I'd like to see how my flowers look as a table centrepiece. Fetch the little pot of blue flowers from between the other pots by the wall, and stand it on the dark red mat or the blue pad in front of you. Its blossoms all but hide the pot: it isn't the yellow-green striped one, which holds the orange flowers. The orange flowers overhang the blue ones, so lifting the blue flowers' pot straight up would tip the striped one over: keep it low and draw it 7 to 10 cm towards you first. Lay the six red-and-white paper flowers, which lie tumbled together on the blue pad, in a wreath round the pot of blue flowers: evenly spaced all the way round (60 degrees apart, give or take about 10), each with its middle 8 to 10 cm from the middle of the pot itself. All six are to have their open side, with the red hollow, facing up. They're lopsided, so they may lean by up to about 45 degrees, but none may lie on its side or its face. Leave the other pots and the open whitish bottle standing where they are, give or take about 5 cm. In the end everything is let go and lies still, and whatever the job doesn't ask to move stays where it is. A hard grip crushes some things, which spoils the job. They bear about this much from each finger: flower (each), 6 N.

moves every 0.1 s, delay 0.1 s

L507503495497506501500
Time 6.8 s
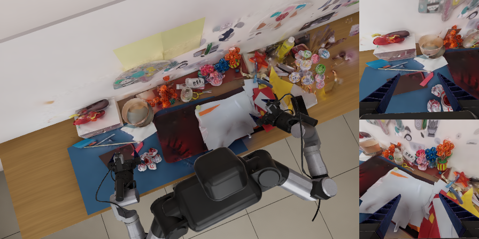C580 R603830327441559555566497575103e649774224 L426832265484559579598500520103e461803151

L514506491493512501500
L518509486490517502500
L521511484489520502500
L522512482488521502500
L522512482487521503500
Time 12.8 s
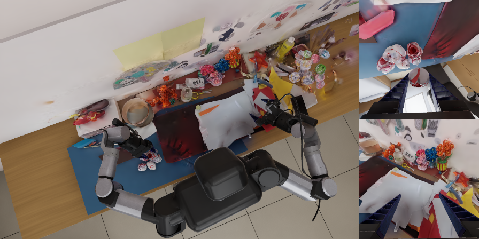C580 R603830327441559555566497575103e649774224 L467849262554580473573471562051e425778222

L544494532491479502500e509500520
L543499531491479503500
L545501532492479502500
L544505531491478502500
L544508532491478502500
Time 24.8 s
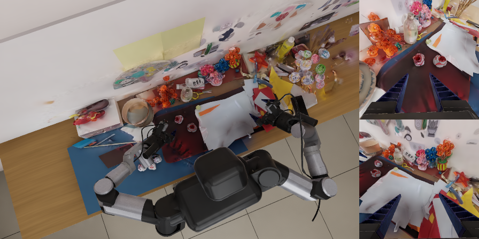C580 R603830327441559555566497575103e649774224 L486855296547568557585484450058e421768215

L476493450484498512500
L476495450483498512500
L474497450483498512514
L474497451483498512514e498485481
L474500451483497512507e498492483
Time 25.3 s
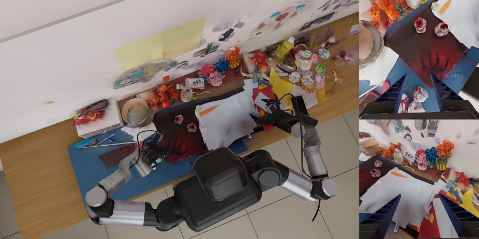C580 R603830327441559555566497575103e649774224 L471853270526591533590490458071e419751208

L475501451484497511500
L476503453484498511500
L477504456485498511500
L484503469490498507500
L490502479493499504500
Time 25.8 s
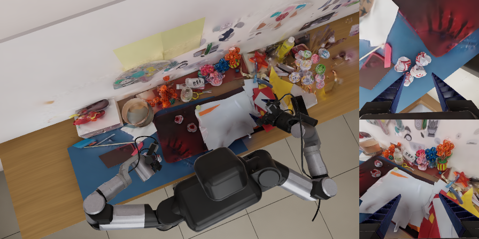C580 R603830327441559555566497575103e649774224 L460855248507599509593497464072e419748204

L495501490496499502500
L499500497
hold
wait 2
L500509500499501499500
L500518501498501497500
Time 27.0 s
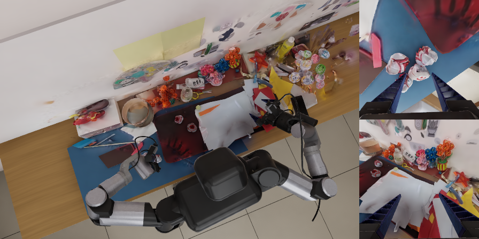C580 R603830327441559555566497575103e649774224 L459867246508600504593493464072e418756208

L501510500
L501505501500500500484
L500502500500500500484
L500500500500500500491
hold
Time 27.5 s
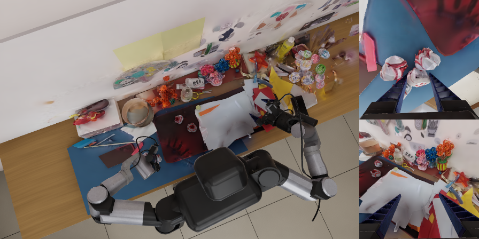C580 R603830327441559555566497575103e649774224 L459870246509600504593493464057e418758208

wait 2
L500489500
L499478500
L503468511505501498500
L507463519510501496500
L513468531517500494500
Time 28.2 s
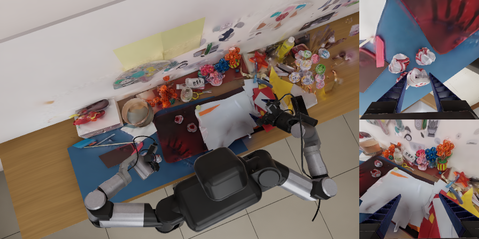C580 R603830327441559555566497575103e649774224 L460858249511599510593493464057e418753204

L518476539521500493500
L523487538523500491500
L525495536524500491500
L527500529523501490500
L530501527523501490500
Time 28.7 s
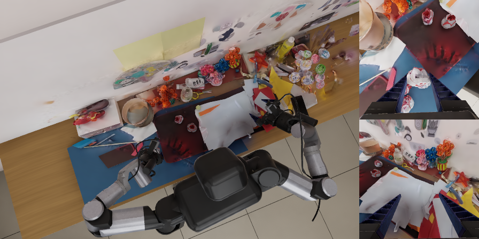C580 R603830327441559555566497575103e649774224 L472851272526580554592497461057e419758194

L531503522523500490500e501547481
L534503521524500490500e507560474
L535504516524499489500e516570464
L536504513525499489500e530576455
L534507508524498489500
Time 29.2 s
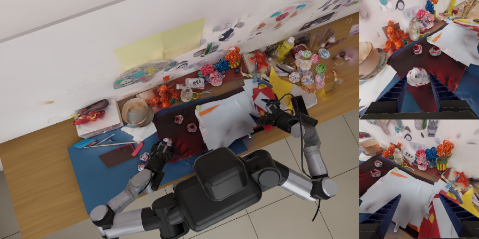C580 R603830327441559555566497575103e649774224 L488850282537547580591499458057e427782182

L534509505523498490500e586584431
L523511501516497493500e594566440
L508512499509495495500
L501505501505498498500e546518484
L498504500e517506494
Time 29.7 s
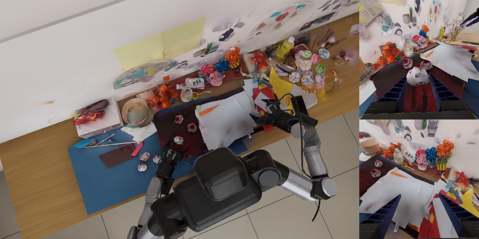C580 R603830327441559555566497575103e649774224 L501853283540519590591500459057e457810162

L497501501
hold
hold
L500510500
L500521500
L498526500
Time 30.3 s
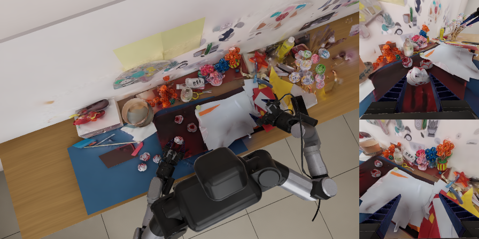C580 R603830327441559555566497575103e649774224 L500858284540519590591500459057e465813161

L498524500
L498517500
L498510499
L499504500500499500518
L500502500500500500518
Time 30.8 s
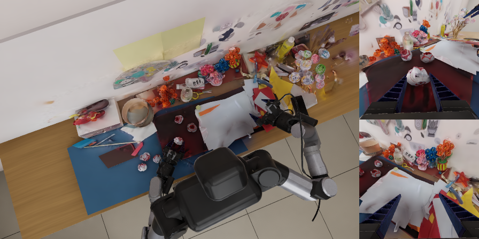C580 R603830327441559555566497575103e649774224 L500864284539519590592500460065e471816162

L500501500500500500510
hold
L497490495
L495481490
L495473487
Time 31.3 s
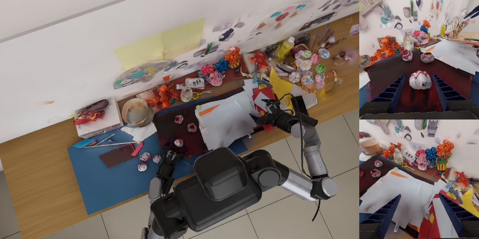C580 R603830327441559555566497575103e649774224 L499861282539519590592500460074e469814160

L495470486
L497477489
L498485492
L499493496e491493497
L499498499e493497500
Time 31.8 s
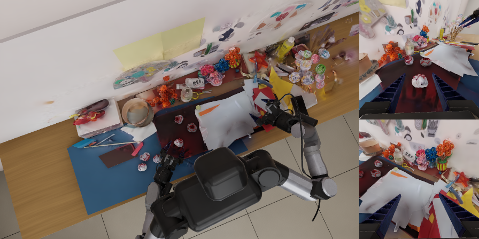C580 R603830327441559555566497575103e649774224 L497851277539519590592500460074e462807155

hold
hold
hold
L498497507493498502500
L494495514485496503500
L496488518481496504500
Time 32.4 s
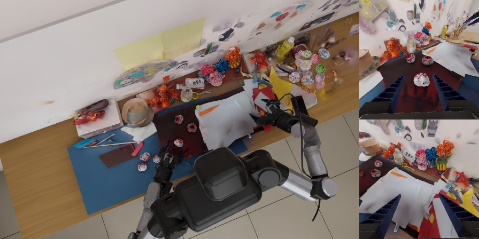C580 R603830327441559555566497575103e649774224 L495851280535529589593497464074e450802164

L496491517475494505500e430462592
L498493512473494506500e461473584
L500494509471494506500e480483579
L502495503471494507492e493490577
L505495500472494506492e504496575
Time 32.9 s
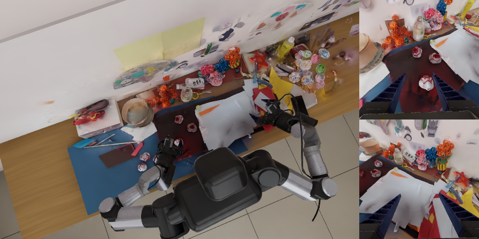C580 R603830327441559555566497575103e649774224 L492851285520569569598491481071e427791200

L508496496474494506495
L507499495477493505500
L508503490478493504500
L508505488479493504500
L507504491486495503500
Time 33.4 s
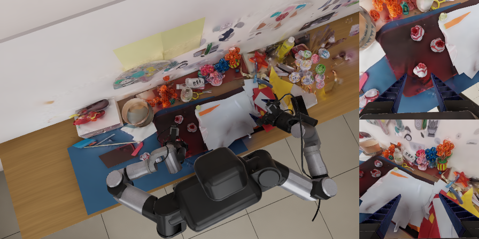C580 R603830327441559555566497575103e649774224 L497852278507594532600493497067e433790228

L504502495492497502500
L501501497496498501500
Le500493506
Le499493504
hold
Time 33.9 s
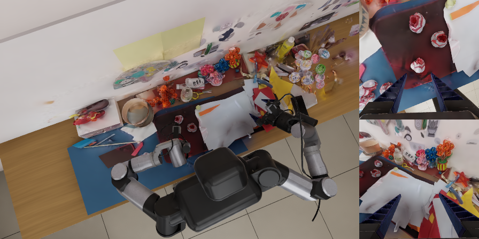C580 R603830327441559555566497575103e649774224 L498853277505597526600495501067e437790235

hold
hold
L500510502
L500519504
L500524503
L500524503
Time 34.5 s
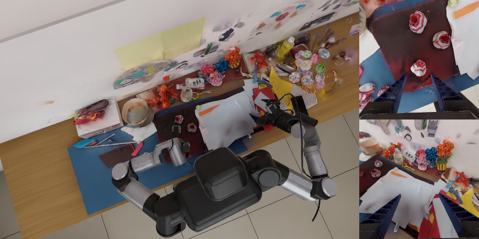C580 R603830327441559555566497575103e649774224 L498860279505596526600495501067e437792234

L501523502e504506500
L501521502e505506501
L501515502
L501510501
L501505501499500500481
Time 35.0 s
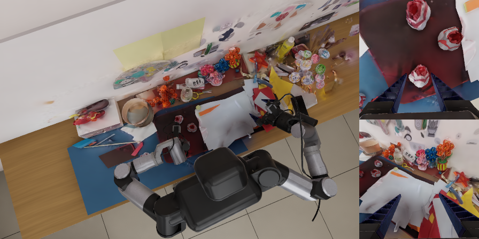C580 R603830327441559555566497575103e649774224 L498867280505597525600495501067e439794233

L500502500499500500481
L501500500500501500490
hold
hold
hold
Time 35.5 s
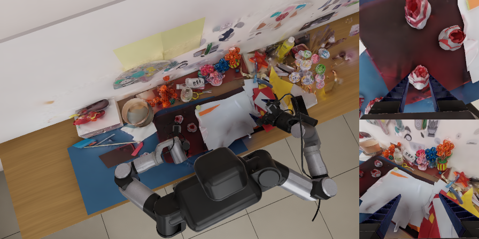C580 R603830327441559555566497575103e649774224 L498868280505597525600495501049e439795233

L500500500500500500506
L500500500500500500506
L500500500500500500496
L500500500500500500493
L500500500500500500495
hold
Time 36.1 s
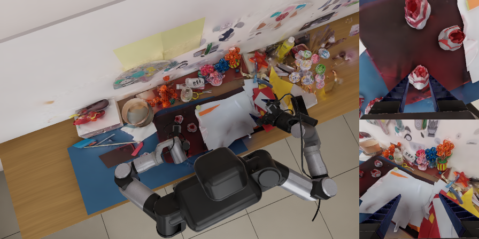C580 R603830327441559555566497575103e649774224 L498868280505597525600495501048e439794233

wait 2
L500490500
L500480499
L500474505506503498500
L500473510511505496500
L502478515517507494500
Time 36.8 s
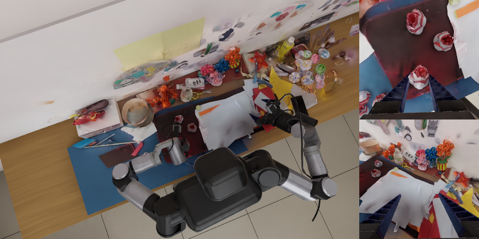C580 R603830327441559555566497575103e649774224 L498859282508594532600493496048e435792230

L505483519522510491500
L508489513522511490500
L509493508523511491500
L513497501523511490500e492513445
L514500496522510490500e499515443
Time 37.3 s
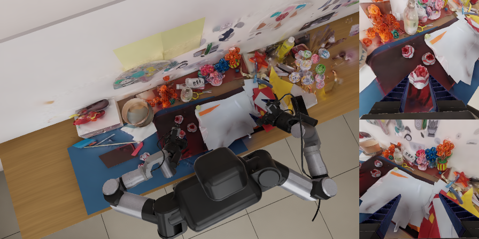C580 R603830327441559555566497575103e649774224 L503851290533568565594484470048e429793210

L516504492522510490500
L516507488522510491500
L517512482521510491500
L519513480520509490500
L513514483514506493500
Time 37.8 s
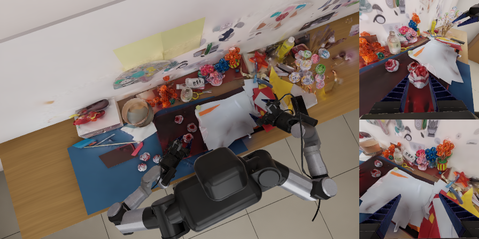C580 R603830327441559555566497575103e649774224 L515851284558528577582487444048e435803184

L506512489508503496500
L501506496504501499500
L498504499
L498501501
hold
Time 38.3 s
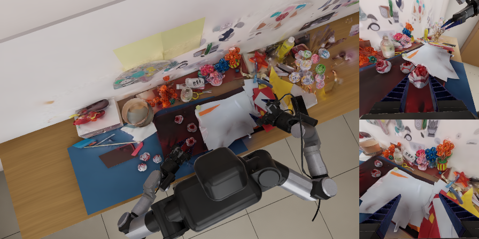C580 R603830327441559555566497575103e649774224 L517855281560520577580488441048e446810175

hold
L499511499
L499521499
L499526498
L499525499
L499518499
L499511500
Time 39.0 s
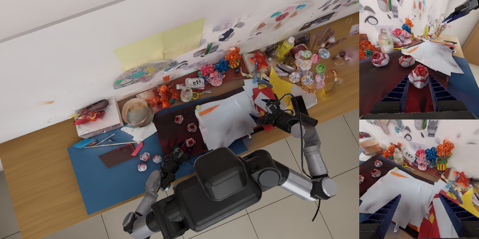C580 R603830327441559555566497575103e649774224 L517865281560520577580488441048e450813175

L499505500500499500521
L500502500500499500521
L500500500500500500512
hold
hold
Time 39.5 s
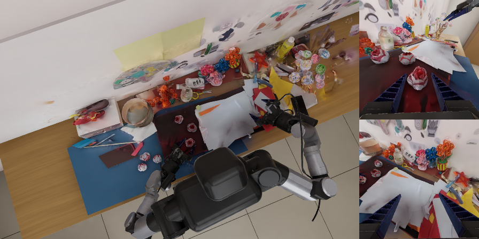C580 R603830327441559555566497575103e649774224 L516866281560520578580488441068e450812174

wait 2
L496491496
L492481493
L486476490495498500500
L483476489491496500500
L481480489484493502500
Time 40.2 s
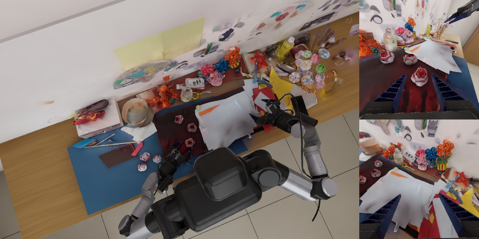C580 R603830327441559555566497575103e649774224 L509858277555530578583483448068e440802175

L479486490478491503500
L479487490477491503500
L479489489476490503500
L478491489475490503500
L478492490476491503500
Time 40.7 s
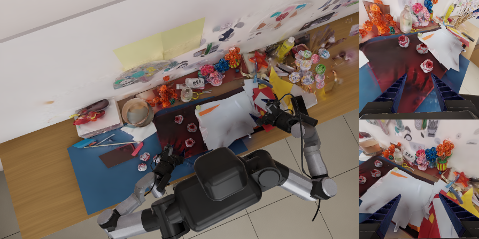C580 R603830327441559555566497575103e649774224 L495855270538567564592469478068e424783186

L476493491476491504500
L476494492476490504500
L475495493476490504488e495483528
L474496493476490504488e498488527
L473497495476489504493
